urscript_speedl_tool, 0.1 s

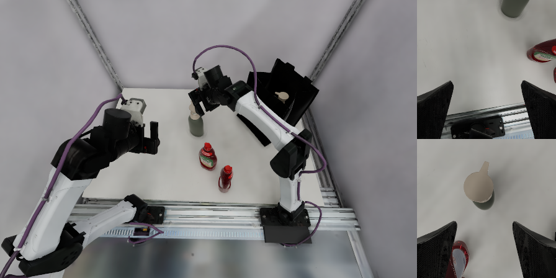R -24 599 526, -50 67 55, 76 3 65, 75. L -219 533 322, 14 63 76, 98 1 -19, 86. Camera 855, 0 86 52, 100 0 0

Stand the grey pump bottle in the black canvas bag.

speedl(in_tool([-0.008, -0.019, 0.023, 0.07, 0.01, -0.04]), a=5) # right
rq_move(30) # right
speedl(in_tool([0.000, 0.000, 0.000, 0.00, 0.00, 0.00]), a=5) # left
rq_move(0) # left
